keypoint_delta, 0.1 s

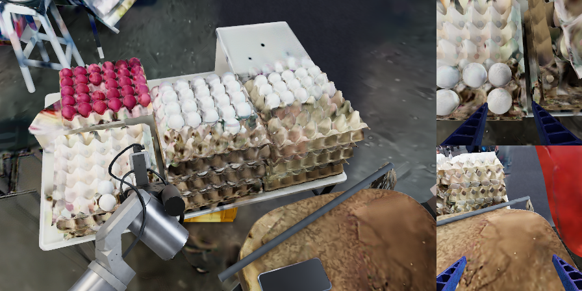R 564 681 141, -14 29 95, 99 3 14, 103. L -135 752 414, -19 70 69, 96 0 27, 55. Camera 953, 5 80 59, 100 -6 0

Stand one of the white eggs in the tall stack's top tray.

L494502500504500500495500497
